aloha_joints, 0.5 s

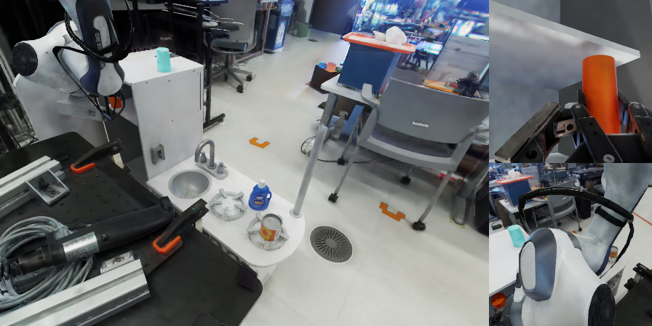R joints 16 64 31 -97 -158 143 137, 530 525 283, 69 45 -57, -55 84 1, 33. Camera 166 -335 675, 64 46 -61, 64 -76 10
[0.282, 1.116, 0.537, -1.686, -2.753, 2.490, 2.386, 0.38]

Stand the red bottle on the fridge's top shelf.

[0.325, 1.199, 0.515, -1.531, -2.688, 2.567, 2.319, 0.00]
